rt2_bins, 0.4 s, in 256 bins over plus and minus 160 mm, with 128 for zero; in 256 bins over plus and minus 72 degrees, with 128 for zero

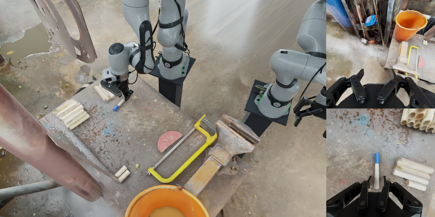R 307 -463 28, 8 -2 -100, -15 -99 1, 42. L 348 358 396, 47 0 -88, -2 -100 -1, 90. Camera 876 62 1100, -47 -23 -85, -44 90 0

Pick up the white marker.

0 128 128 124 128 128 128 134 128 128 128 128 128 128 0
